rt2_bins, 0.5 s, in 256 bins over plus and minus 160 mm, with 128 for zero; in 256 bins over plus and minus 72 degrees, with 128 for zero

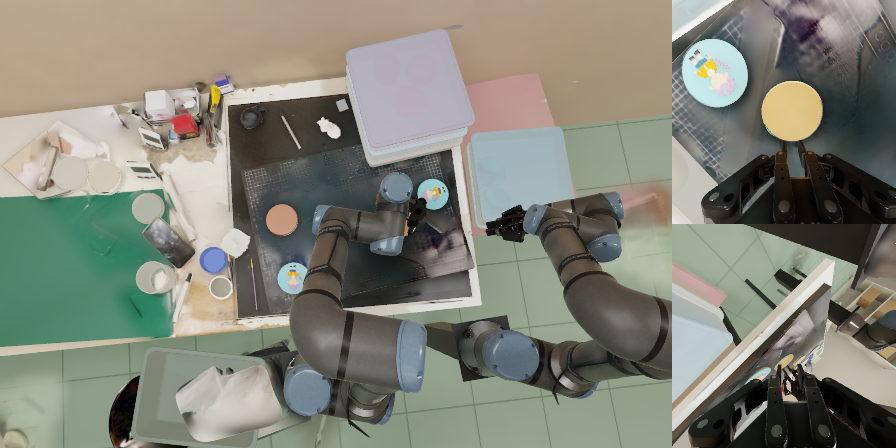R 328 -317 84, 4 85 -52, -70 39 60, 28. L 434 -38 21, 0 0 -100, -85 53 0, 22. Camera 177 140 1418, 17 -2 -98, -16 -99 -1

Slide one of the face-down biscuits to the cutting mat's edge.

0 126 128 105 138 158 118 175 115 109 128 128 128 131 193
